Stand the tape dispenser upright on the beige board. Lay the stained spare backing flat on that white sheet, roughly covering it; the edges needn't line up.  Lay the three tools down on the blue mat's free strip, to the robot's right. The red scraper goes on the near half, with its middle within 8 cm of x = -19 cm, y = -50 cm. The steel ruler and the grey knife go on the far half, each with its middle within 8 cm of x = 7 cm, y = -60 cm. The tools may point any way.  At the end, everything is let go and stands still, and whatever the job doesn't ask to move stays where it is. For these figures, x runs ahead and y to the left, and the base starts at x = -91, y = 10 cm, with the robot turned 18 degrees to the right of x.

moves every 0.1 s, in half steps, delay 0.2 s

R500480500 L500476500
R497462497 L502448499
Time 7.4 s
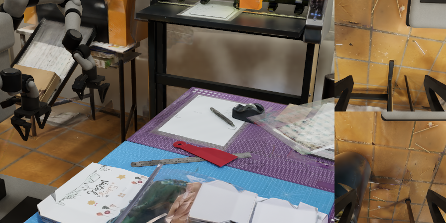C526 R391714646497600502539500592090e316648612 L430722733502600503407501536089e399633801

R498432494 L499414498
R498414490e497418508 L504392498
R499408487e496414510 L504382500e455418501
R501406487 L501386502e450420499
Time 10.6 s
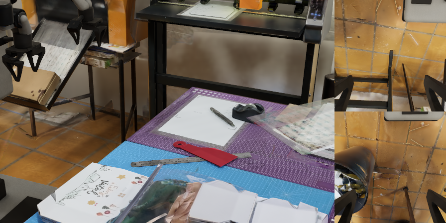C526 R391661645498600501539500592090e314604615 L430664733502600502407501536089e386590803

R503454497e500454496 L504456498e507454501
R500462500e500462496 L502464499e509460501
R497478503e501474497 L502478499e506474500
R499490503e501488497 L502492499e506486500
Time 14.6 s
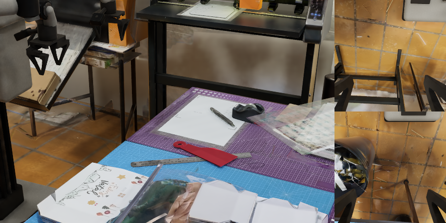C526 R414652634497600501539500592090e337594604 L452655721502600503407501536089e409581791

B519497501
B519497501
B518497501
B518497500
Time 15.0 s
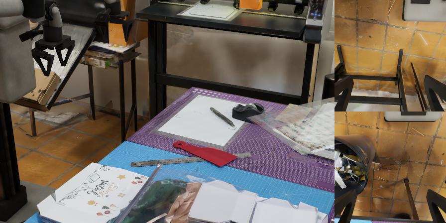C526 R418652632497600501539500592090e341594602 L457655719502600503407501536089e413581789

B518497500
B519497501
B519497501
B519497501
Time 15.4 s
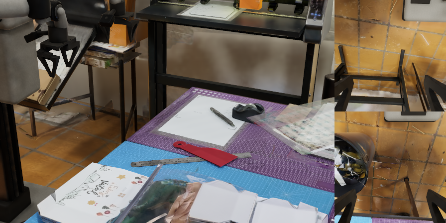C526 R422652630497600501538500592090e345594600 L460655717502600503407501536089e417581787

B519497501
B518497501
B519497501
B518497501
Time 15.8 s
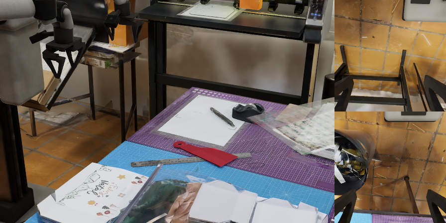C526 R426652628497600501538500592090e350594597 L465655715502600503406501535089e421581785

B519497501
B519498501
B519498501
B519497500
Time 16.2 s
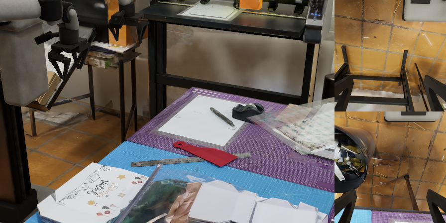C526 R431652626497600501538500592090e355594595 L469655713502600503406501535089e426581783

B519497500
B518497501
B518497501
B518497501
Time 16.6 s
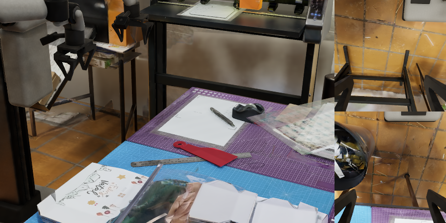C526 R435652624497600501538500592090e358594593 L473655711502600503406501535089e430581781

B519497501
B519497501
B519497501
B519497500
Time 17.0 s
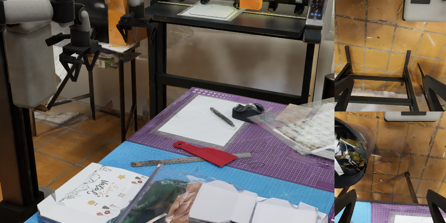C526 R440652621497600501538500592090e363594590 L478655708502600503406501535089e435581778

B519497500
B519497501
B518497501
B518498501
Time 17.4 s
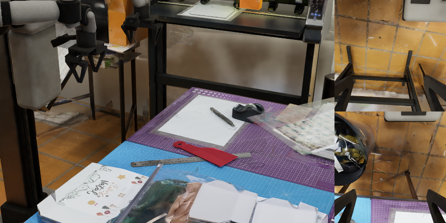C526 R444652619497600501538500593090e368594588 L483655706502600503406501535089e439581776

B518498501
B519498501
B519497501
B519497500
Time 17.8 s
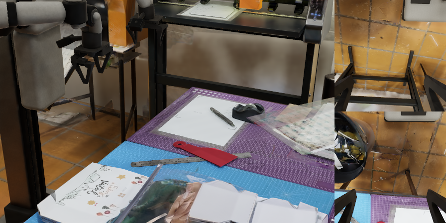C526 R448652617497600501538500593090e372594586 L486655704502600503406501535089e443581774

B519497501
B519497501
B519497500
B518497501
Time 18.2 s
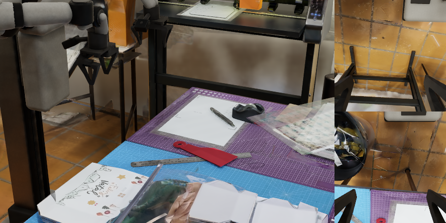C526 R453652615497600501538500593090e377594584 L491655702502600503406501535089e447581772

B518497501
B518497501
B519497501
B519497501
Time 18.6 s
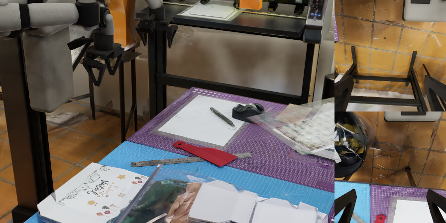C526 R458652613497600501538500593090e381594581 L496655700502600503406501535089e452581770

B519497501
B519497500
B519497500
B519497501
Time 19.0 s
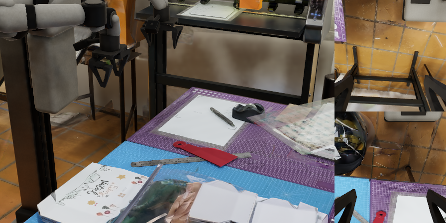C526 R462652611497600501538500593090e386594579 L500655698502600503406501535089e456581768

B518497501
B518497501
B518497501
B519498501
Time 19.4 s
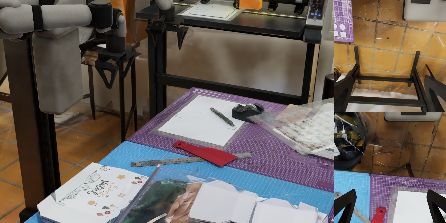C526 R467652608497600501538500593090e390594577 L504655696502600503406501535089e460581765

B519498501
B519498500
B519497500
B519497501
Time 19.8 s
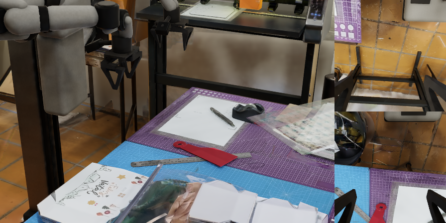C526 R471652606497600501537500593090e395594575 L509655694502600503406501534089e464581763

B518497501
B518497501
B518497501
B519497500
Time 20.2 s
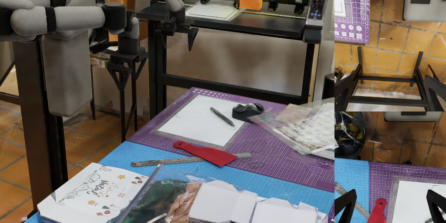C526 R475652604497600501537500593090e399594573 L513655692502600503406501534089e469581761

B519497501
B519497501
B519497501
B519497500
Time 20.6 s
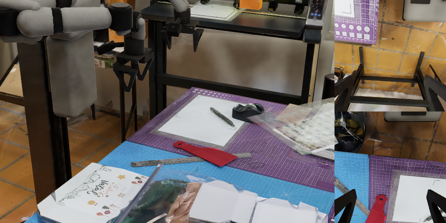C526 R480652602497600501537500593090e404594570 L517655690502600503406501534089e473581759

B519497500
B518497501
B518497501
B518497501
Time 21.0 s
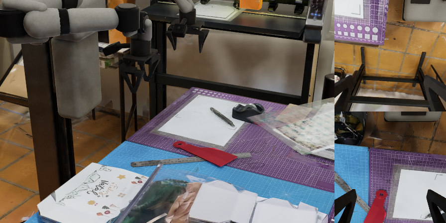C526 R484652600497600501537500593090e408594568 L522655687502600503406501534089e477581757

B518497501
B519497501
B519498501
B519498501
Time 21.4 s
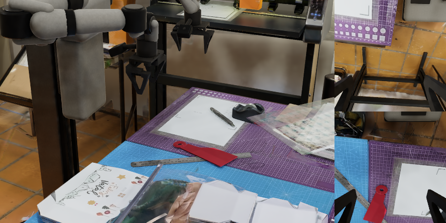C526 R489652598497600501537500593090e412594566 L526655685502600503406501534089e481581755

B519497500
B519497500
B519497501
B519497501
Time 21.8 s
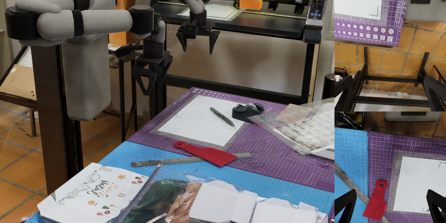C526 R493652596497600501537500593090e417594564 L530655683502600503406501534089e486581753

B518497501
B518497501
B518497501
B519497501
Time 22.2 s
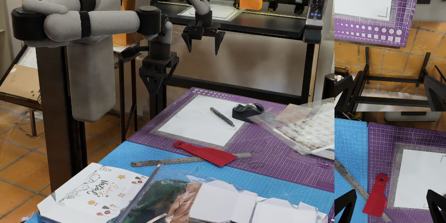C526 R498652594497600501537500593090e422594562 L535655681502600503406501534089e490581751

B519497500
B519497500
B519497501
B518498501
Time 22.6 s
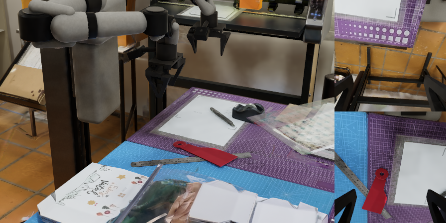C526 R502652592497600501537500593090e426594560 L539655679502600503406501534089e494581748

B518498501
B518497501
B519497501
B519497501
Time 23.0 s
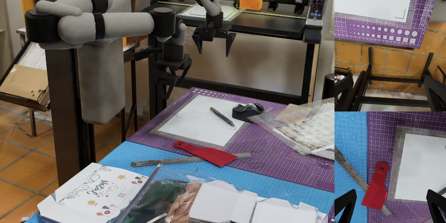C526 R506652590497600501537500593090e430594557 L543655677502600503406501534089e499581746

B519497501
B519497500
B519497500
B519497501
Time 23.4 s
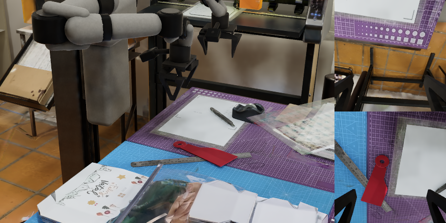C526 R511652587497600501537500593090e435594555 L548655675502600503406501533089e503581744

B519497501
B518497501
B518497501
B518497500
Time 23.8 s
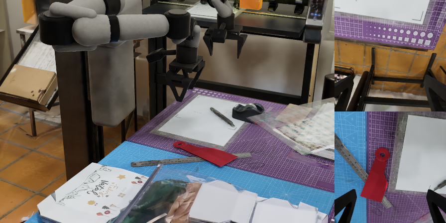C526 R515652585497600501536500593090e439594553 L552655673502600503406501533089e507581742

B519498501
B514498501
B509498500
hold
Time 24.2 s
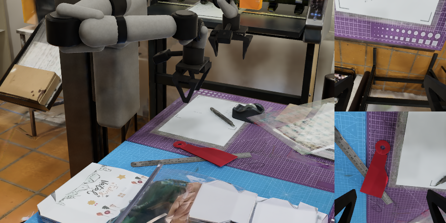C526 R520652583497600501536500593090e443594551 L556655671502600503406501533089e511581740

hold
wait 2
R511504524500510500495 L501498502500516500500
R520510546500520500495 L501500504500530500500
R531518585499530498486 L500502511501550502500
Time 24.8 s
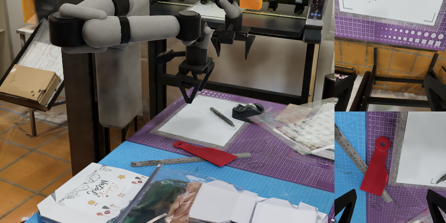C526 R522652583497600501538500592089e446595550 L558655670503600502406502535089e512581740

R541522606499540498489e558536495 L499506515502562506500
R546524624501544497482e582548502 L504506522502566506500
R556514622498546494488 L507506523501568504500e477488502
R556512628498544494482 L507504519501570502500e489490498
